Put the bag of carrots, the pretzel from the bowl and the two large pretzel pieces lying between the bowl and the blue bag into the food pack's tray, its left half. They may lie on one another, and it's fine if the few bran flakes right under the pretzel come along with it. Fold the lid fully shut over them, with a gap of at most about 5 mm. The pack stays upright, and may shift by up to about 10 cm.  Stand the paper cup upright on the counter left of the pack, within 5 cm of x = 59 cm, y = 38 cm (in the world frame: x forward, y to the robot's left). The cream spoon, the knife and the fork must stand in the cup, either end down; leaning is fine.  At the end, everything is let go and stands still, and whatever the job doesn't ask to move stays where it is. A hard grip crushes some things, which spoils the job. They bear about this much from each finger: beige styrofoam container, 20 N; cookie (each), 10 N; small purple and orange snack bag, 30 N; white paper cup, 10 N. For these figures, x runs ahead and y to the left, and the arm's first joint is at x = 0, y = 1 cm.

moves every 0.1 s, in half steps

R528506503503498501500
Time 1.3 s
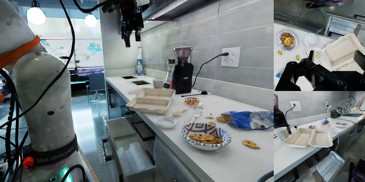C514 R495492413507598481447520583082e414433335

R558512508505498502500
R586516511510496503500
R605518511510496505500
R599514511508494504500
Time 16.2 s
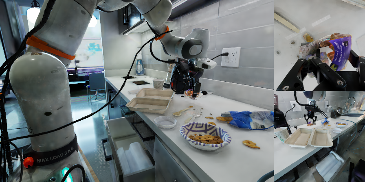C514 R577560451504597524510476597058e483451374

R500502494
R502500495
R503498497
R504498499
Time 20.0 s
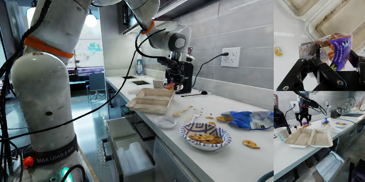C514 R549553468489597519453478585058e477448375

R408490516499456498500
R419490511502462499500
R416490514502458499500
R412490515501456497500
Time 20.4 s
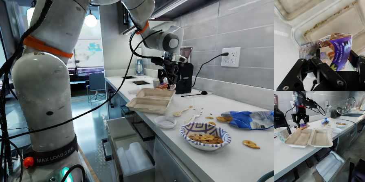C514 R539553473485597517439477576058e475447377

R423490509501460497500
R416490514501458497500
R412490515501454497500
R425490509502462499500
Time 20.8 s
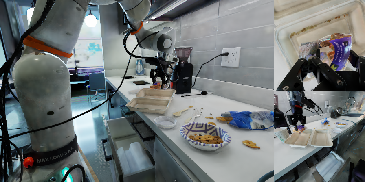C514 R528553478482597514425477563058e473447378

R424498511502458499500
R424508511499452498500
R431532509499458498500
R442550509502470499500
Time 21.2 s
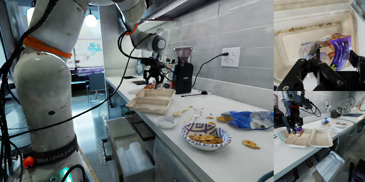C514 R518555481480598510415478548058e472447380

R458554506502480499500
R478556503504488499500
R491550503506492498500
R495544504508494497500
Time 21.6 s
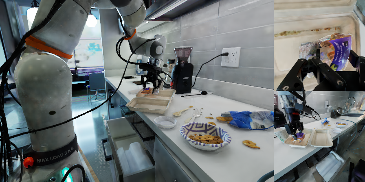C514 R515563481479597507413478545058e474449382

R495538504508494497500
R497530503507494496500
R497526503507494496500
R497522503507494496500
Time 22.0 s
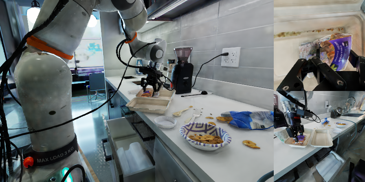C514 R515567481479597507413478545058e475451383

R496522501507494496500
R496522501507494496500
R496518501507496496500
R496512501506496498500
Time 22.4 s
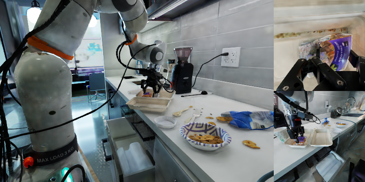C514 R515570481479597507413478544058e476451384

R496506501506496498500
R497504503505496496500
R497502503507496496500
R497502503507496496500
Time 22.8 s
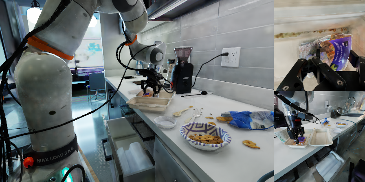C514 R515570482479597508413478544058e476452384

R496502501506496498500
R493500498
R495496498
R495494498
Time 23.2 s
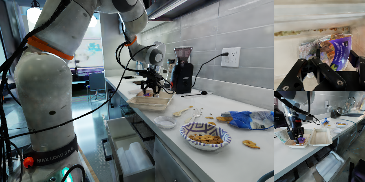C514 R515571482480598509412478542058e476451384

R494494496
R496494495
R499494496
R499494498
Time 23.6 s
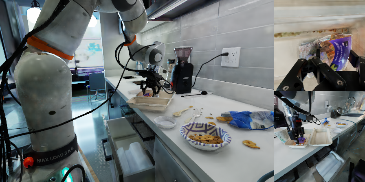C514 R514571481480598509412478542058e475451383

R500496500
hold
hold
hold
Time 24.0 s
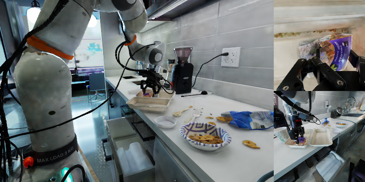C514 R514570481480597510412478542058e475451383

hold
hold
hold
R500500500500500500513
R500500500500500500513
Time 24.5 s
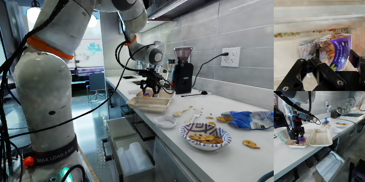C514 R514570481480597510412477542064e475450383

R505472496500500500511
R513444494
R518426485
R521418476496500499500
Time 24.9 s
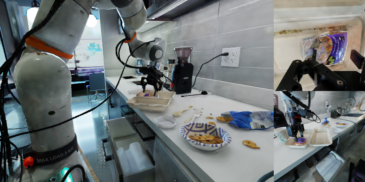C514 R516564481481597511412478542071e474449381

R528436457496504499477
R535456442494508500477
R542478424494512500480
R546494411491514499490
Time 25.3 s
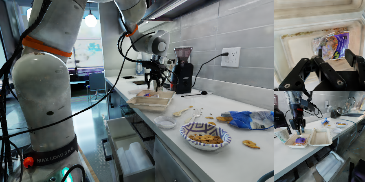C514 R522557474483598511414479546048e472445376

R540500412491512499500
R540500412493512498500
R540498412493512498500
R537496422495512498500
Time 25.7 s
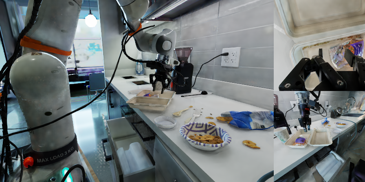C514 R529558462484598509417482552048e471442372

R540496419494514496500
R542496418494514496500
R540498425496512495500
R544498424496512493500
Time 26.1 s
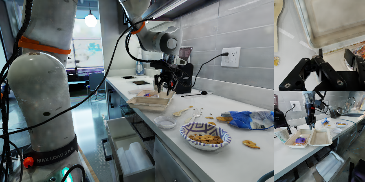C514 R535558451486599508420484558048e469440368

R547498421496514493500
R545498428496512493500
R548498423496512493500
R551500421496512493500
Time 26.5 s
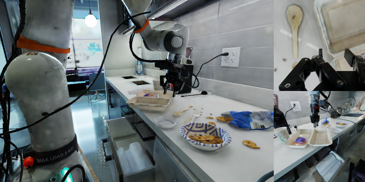C514 R541557440487599507425486564048e469439365

R547500427495512491500
R550500424495512491500
R551500419495512491500
R548500424495510491500
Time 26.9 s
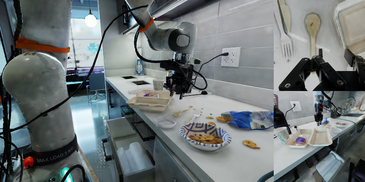C514 R548557429490599507429487570048e468438362

R551500419493510492500
R554500416492510490500
R550500424492510490500
R553500421492510490500
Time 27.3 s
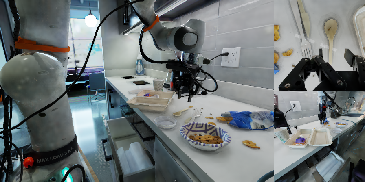C514 R555557418492599507434490574048e468437360

R553498419490512491500
R550498424491510492500
R553498421491510492500
R554500418491512492500
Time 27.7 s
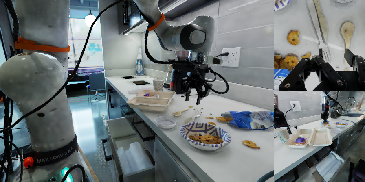C514 R561557407494600505439493579048e469437358

R553500425491510492500
R556504422490512491500
R558508423490512491500
R556512428491512492500
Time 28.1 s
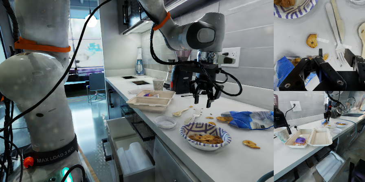C514 R567557396497600503444496583048e470437356

R548528441492508494500
R540540457492506494500
R536548471492502496500
R531548479492502496500
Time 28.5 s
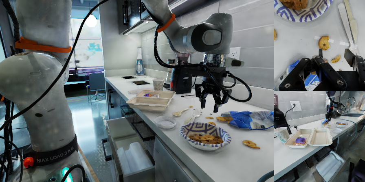C514 R571561390499600503447497585048e472438355

R528540482494500496500
R525534485494500496500
R521530488494500496500
R520530489495498498500
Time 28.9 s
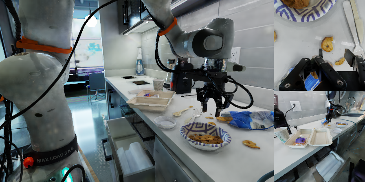C514 R572564389499600503448497585048e474440355

R518532492495498498500
R518532492495498498500
R518530492495498498500
R516524492495498498500
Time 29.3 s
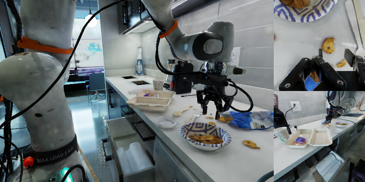C514 R572567389499600503448497585048e476440356

R516518492495498498500
R516514492495498498500
R516512492495498498500
R516512492495498498500
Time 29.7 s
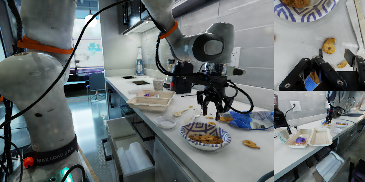C514 R573568388499600502448498585048e476441356

R515510495495498498500
R514508497
R511504501
R510500503
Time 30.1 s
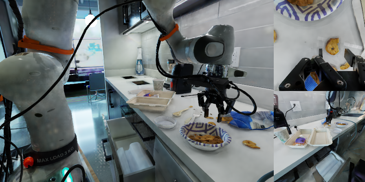C514 R574569387500600500446500584048e477441356

R506498504
R503498503
hold
R496498501
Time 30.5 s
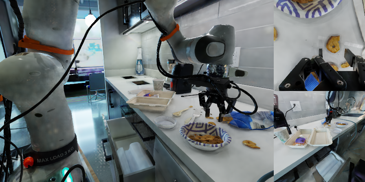C514 R575569388501600500447500585048e478442356

R496498501
R496498499
R496498499
R495498498
R495498498
R496498499
R496498499
R496498499
R496498499
R496498499
R497498499
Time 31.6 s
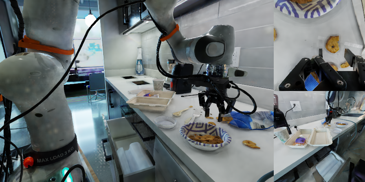C514 R575569388500600500447500585048e478442357

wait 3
R497504499
R497510499
R497512499
R497518499500502500500
R497524499
R497524499
R498528501
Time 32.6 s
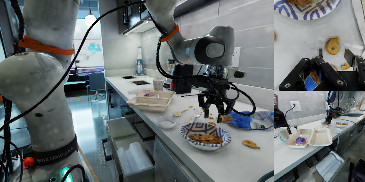C514 R574570387499600500448500585048e478442357

R500530500
R503528501
R503526501
R505522502
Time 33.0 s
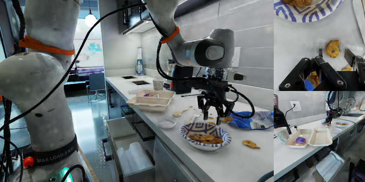C514 R573572387498600499448499585048e479443357

R507522502
R508522504
R510522503
R510524503502502493500
